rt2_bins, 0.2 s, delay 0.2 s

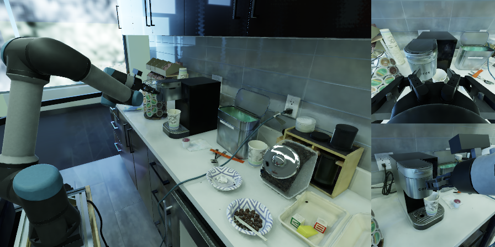R 567 450 289, 90 0 -43, 0 -100 0, 75. Camera 154 -648 599, 45 80 -41, 87 -49 0

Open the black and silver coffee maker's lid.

0 131 128 134 128 128 128 32
